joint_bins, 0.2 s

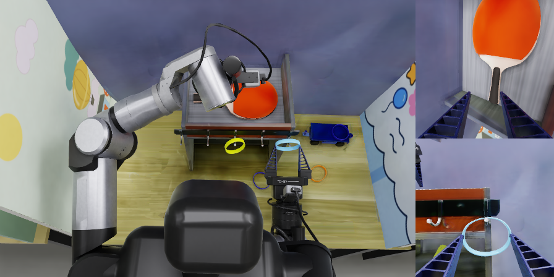R joints 27 -20 17 -122 -35 -34 -117, 362 -243 321, 91 0 42, 0 -100 0, 70. L joints -112 32 -55 -73 73 95 109, 500 -37 441, 48 -14 -87, -88 -9 -47, 46. Camera -24 -26 1255, 41 2 -91, 2 -100 -2

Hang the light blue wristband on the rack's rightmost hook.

128 128 128 128 128 128 128 234 128 128 128 128 128 128 128 117
